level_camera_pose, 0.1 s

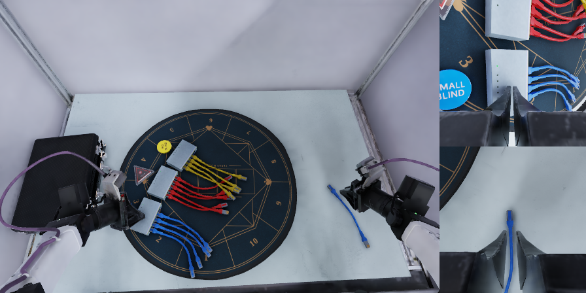R 401 771 265, -39 59 71, 87 -3 49, 12. L -220 792 193, 58 66 49, 81 -51 -27, 0. Camera 837, 2 88 47, 100 -2 0
R600693316461559571587497549012 L445698298558566549581449473000

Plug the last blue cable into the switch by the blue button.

R599697314457558569586501552012 L444702294554572543584450479000
